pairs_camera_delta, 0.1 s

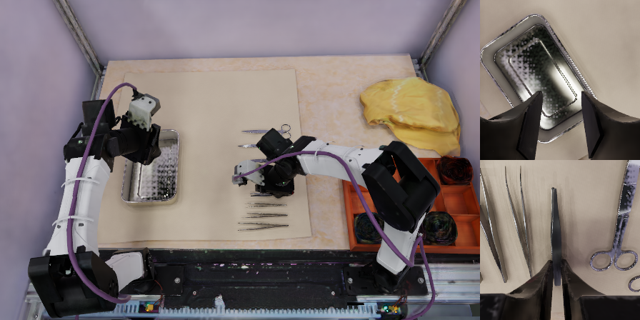R 106 95 1013, -30 46 84, 0 -88 48, 8. L -229 -32 902, 38 -19 91, 86 43 -27, 40. Camera 960, -3 -48 -88

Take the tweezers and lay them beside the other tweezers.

R: position x=+0 y=+0 z=+0 grip=+18 | L: position x=+0 y=+0 z=+0 rotation rx=-0.1 ry=+0.0 rz=+0.0 grip=-1
